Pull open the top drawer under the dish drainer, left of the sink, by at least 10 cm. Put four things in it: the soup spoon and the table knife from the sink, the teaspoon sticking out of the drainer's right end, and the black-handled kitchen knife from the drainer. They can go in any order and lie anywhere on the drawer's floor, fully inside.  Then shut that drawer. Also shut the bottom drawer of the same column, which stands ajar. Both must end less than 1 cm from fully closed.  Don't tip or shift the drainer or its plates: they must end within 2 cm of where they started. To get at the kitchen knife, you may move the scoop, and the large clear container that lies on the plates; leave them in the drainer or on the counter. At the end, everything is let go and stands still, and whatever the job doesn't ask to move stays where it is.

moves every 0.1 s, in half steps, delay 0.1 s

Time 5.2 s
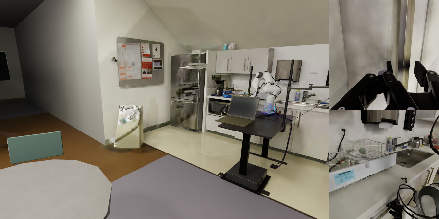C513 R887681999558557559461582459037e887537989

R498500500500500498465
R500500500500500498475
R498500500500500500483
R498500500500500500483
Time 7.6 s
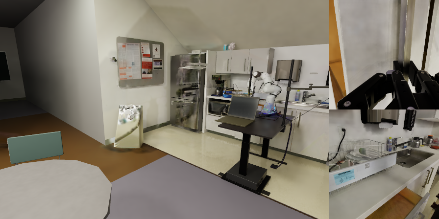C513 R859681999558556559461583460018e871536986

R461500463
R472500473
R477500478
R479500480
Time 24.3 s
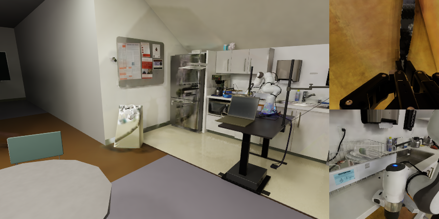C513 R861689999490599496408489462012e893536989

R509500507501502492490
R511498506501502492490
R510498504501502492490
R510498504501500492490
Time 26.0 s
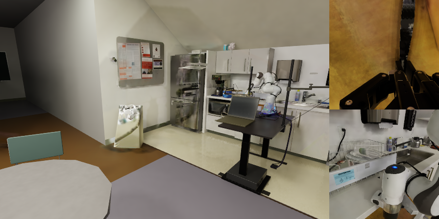C513 R862689999494600497408493462012e891537989

R501498496
hold
hold
hold
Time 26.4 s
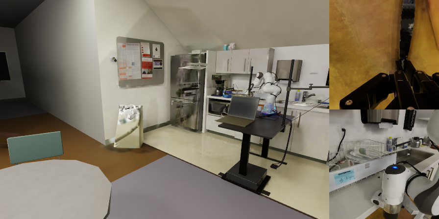C513 R863689999494600497408494462012e892537989

hold
hold
hold
R498502498
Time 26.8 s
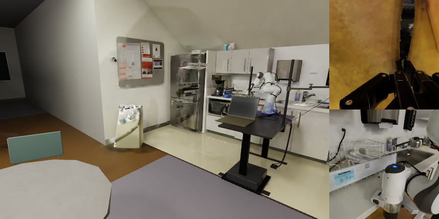C513 R863689999494600497408493462012e893537989

hold
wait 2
R500502498500500500514
R500500500500500500511
R500500500500500500511
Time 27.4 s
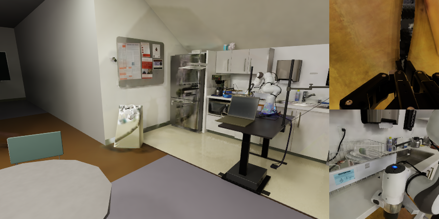C513 R862689999494600497408493462016e893537989

hold
hold
hold
hold
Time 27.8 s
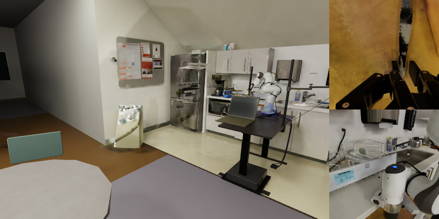C513 R862689999494600497408493462023e893537989

R496486497500504502500
R491474493500508502500
R490452488500512500500
R488432484501516496500
R489412480501520494500
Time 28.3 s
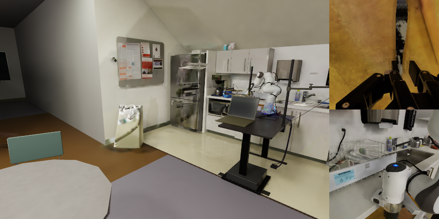C513 R861686999493600497406493465023e892534988

R487400478501524492500
R490394476500524490500
R492392474500524490500
R502376472501516494500
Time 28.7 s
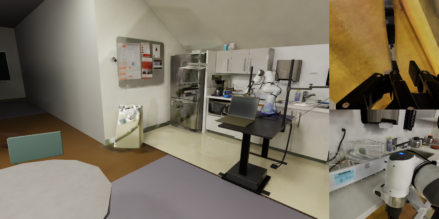C513 R860673999498600499403497475023e890526980

R513362472500510498500
R527348468500506500500
R538342465
R572356455498488502500
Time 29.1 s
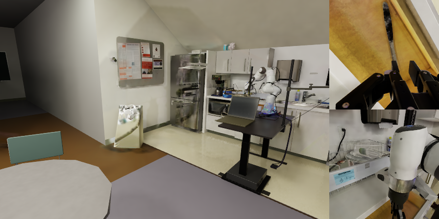C513 R862654999501600500402501482023e889515968

R600376447498476502500
R633412440496464501500
R652442437496456501500
R660464438496452501500
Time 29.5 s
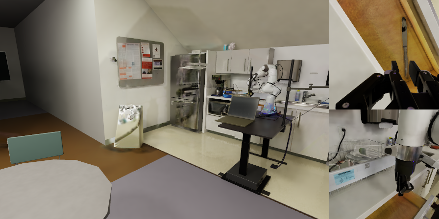C513 R878636999503600498404503472023e890506952

R661474440498450502500
R659476444498450502500
R656474446498450502500
R658474450498450502500
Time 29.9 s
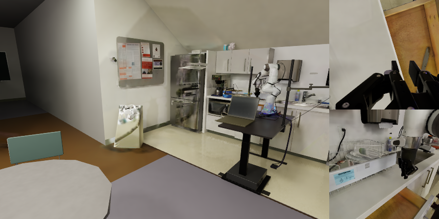C513 R906632999506600496413504451023e893503943

R659476454498448502500
R663480457498448500500
R666484460498446500500
R668492464500446502500
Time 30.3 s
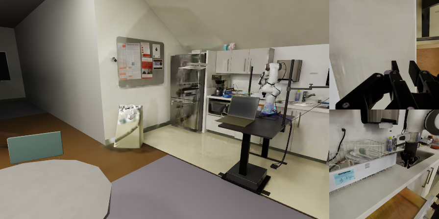C513 R932629999508600496426503432023e896502938

R671496468501444504500
R675500479503444505506
R680506490503444507506
R682516500505446509508
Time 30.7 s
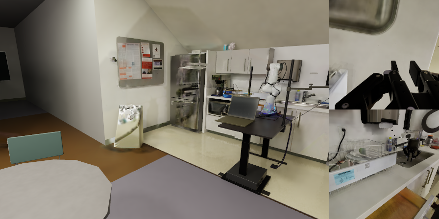C513 R958628999508600495446500416027e900502937

R683524507505446509500
R687530509505446509506
R689532510503446509500
R691534508502446511506
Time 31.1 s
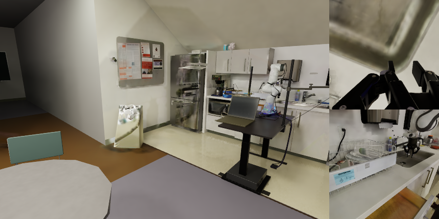C513 R984630999506600497468499405035e910505943

R691534508502446511500
R685552509502446511506
R676572512502446511500
R645606519503460509500
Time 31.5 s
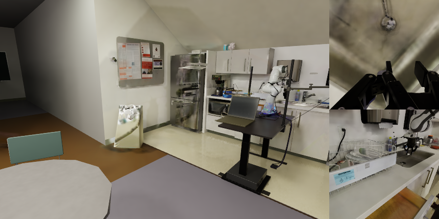C513 R999634999504600497493498400041e923513950

R617634527505474507500
R584650534505484507500e613614540
R567654539508490503500e603612530
R557642537508492501500
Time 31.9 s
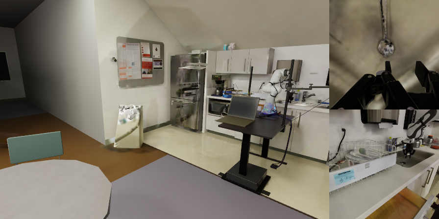C513 R999651999500600496504496400042e938525957

R554628531506494499500
R550608530507494497500
R546594530507492497500e558582507
R540576527507492497500e551572498
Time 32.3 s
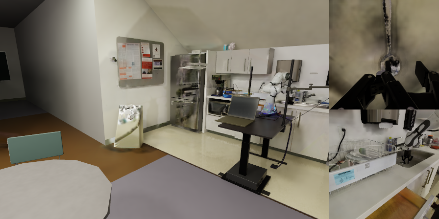C513 R999669999499600497504497400042e947537959

R537566524507494497500
R535548522507498497500
R529538523505498497500
R523526524505498497500
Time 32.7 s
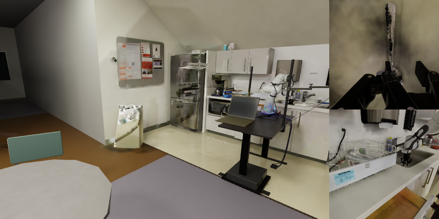C513 R999678999499600497506497400042e952543958

R520518525505498497500e517526497
R519514523505500497500e515522496
R517512521505500497500
R516512517
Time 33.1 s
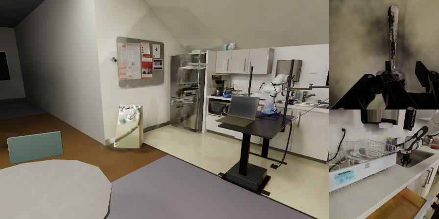C513 R999679999499600497507497400042e954545958

R516514517
R514514516
R510512512
R505506507
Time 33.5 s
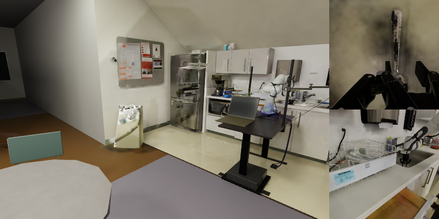C513 R999680999500600498507498400042e954547958

hold
hold
R500496498
R498496498
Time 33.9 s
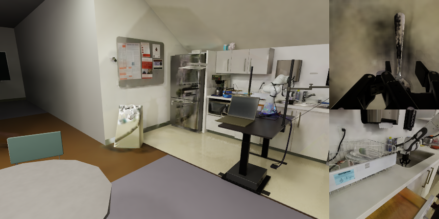C513 R999681999501600499507499400042e955548959

R496496497
R496498497
R496498497
R496498497
R496498497
R496498497
R496498497
R496498497
R496498497
R496498497
R496498497
R496498497
R500504502
R503514507
R505518509
R505528509
R505536509e519532497
R507538509e519534495
R511538510
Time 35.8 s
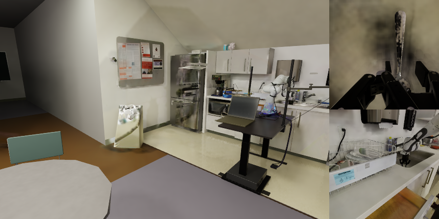C513 R999683999500600498508498400042e955549958

R517538511
R519536511
R518538513
R518534515504502499460
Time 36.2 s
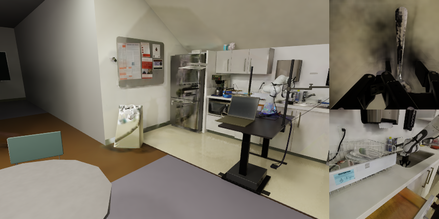C513 R999686999500600498508498400042e957551958

R518532513502502498460
R517532511502502498461
R517534505502504498471
R516534503500504498480
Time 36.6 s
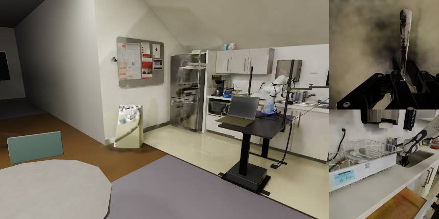C513 R999686999500600499509499400016e957551958

R514534500500504498489
R514534500500504500493
R514534500500502500493
R512534500500502500493
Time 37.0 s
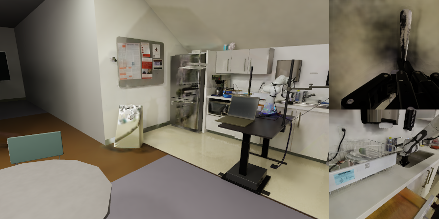C513 R999686999500600499508499400007e957552958

R510534502e514532498
R512534502
R510534502
R508534501
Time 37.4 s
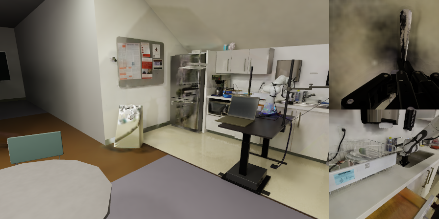C513 R999686999500600499508499400007e957552957

R508534501
R508532501
R508530501
R506528501
R500500500500500500493
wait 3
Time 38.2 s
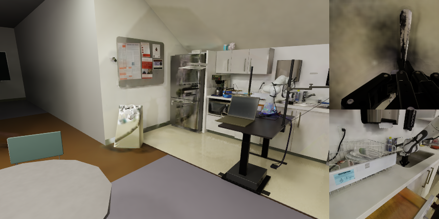C513 R999686999501600499508499400007e958552957

hold
hold
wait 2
R496482501
R492462501
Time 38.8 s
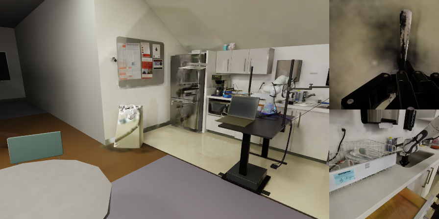C513 R999686999501600500508500400007e958552956

R484416499
R474374496
R463340492
R454322487
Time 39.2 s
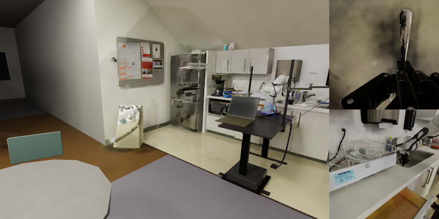C513 R999677999502600501508501400007e956547955

R446318485497502504493
R440324482497504504493
R415340487499510504493e416386456
R394356491499518506493e406390457
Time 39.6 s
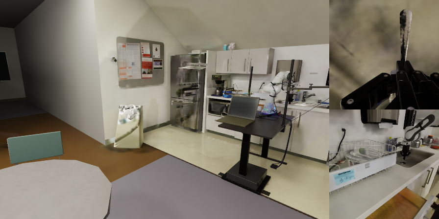C513 R999652999503600499508499400007e947531951

R355392495501534506493
R326420497501548504493
R304446497501556504493
R296460498500558502493
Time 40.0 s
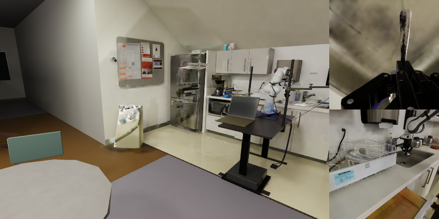C513 R999636999501600499491499400007e935518947

R297466500502560500493
R301466501504560499493
R308466500505562497493
R312464501505562497493
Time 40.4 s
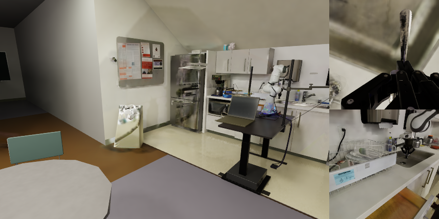C513 R984633999499600497463497407007e918509944

R313466505505562497493
R314470509507562497493
R317476516507560497493
R321480518507556497493
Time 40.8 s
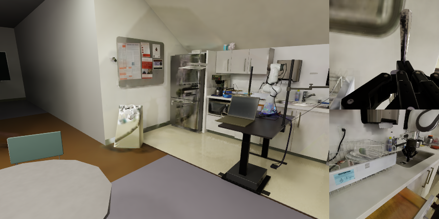C513 R955630999499600497437497422007e903503940

R324488525507548497493
R325492529506542499493
R326500537506538499493
R329504542506536501493
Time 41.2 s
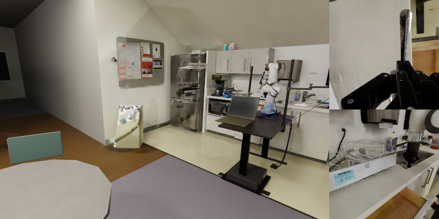C513 R927630999500600496421498439007e892502937

R330510548506536501493
R330512552508534501493
R329520556506534503493
R331526560506534503493
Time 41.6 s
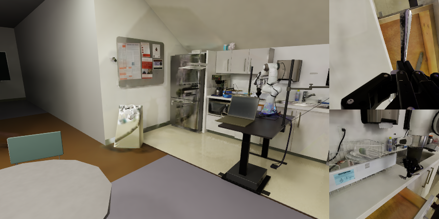C513 R901632999502600498412500453007e888502938

R351550561503530505493
R368570564503526507493
R404600556500518510493
R430624548500512512493
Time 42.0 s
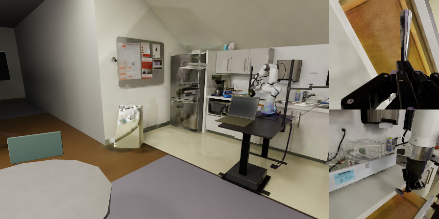C513 R879639999505600500406504465007e891504946

R457642542498508512493
R472650536498506510493
R483644534497512508493e531584626
R491632533497518504493
